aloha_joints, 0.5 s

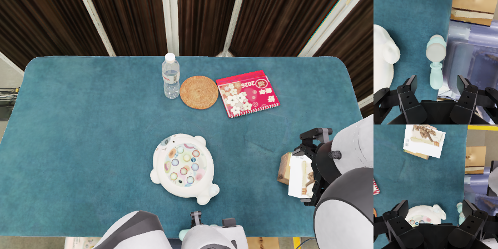R joints 0 -40 -1 -153 -1 112 44, 328 -255 307, -2 0 -100, -100 -1 2, 85. L joints -46 -8 -14 -163 -4 155 -21, 186 -57 94, 0 1 -100, -98 -17 0, 64. Camera 267 -20 727, 37 0 -93, 3 -100 1
[-0.804, -0.132, -0.239, -2.851, -0.077, 2.714, -0.365, 0.76, 0.006, -0.699, -0.017, -2.672, -0.010, 1.954, 0.768, 1.00]

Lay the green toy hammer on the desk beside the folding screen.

[-0.789, 0.010, -0.232, -2.848, 0.002, 2.852, -0.409, 0.60, 0.006, -0.699, -0.017, -2.672, -0.010, 1.954, 0.768, 1.00]
